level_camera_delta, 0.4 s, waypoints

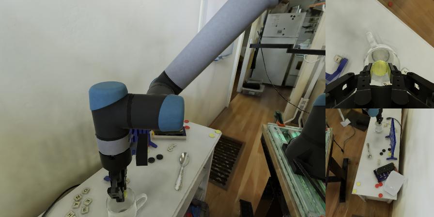R -111 394 305, 0 100 -1, 7 -1 -100, 29. Camera 525, 1 42 91, 100 -1 0

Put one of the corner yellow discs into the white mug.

R499505498500500500472
